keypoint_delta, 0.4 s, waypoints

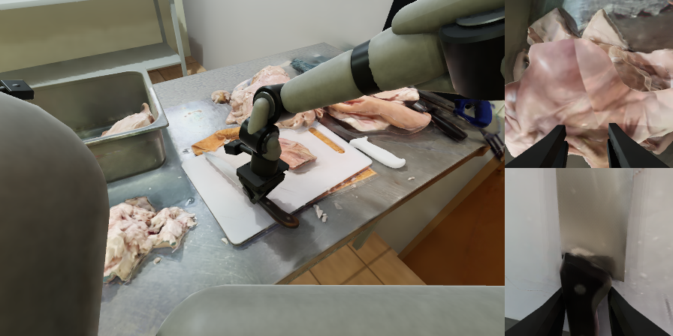R 22 471 356, -8 99 -7, 72 11 69, 35. L -562 361 428, -23 95 22, 74 32 -59, 29. Base. Camera 502, 1 73 69, 100 -2 0

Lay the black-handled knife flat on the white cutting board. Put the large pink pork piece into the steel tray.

R500503500524503525474496477 L499500500478491519522510484 B500500500
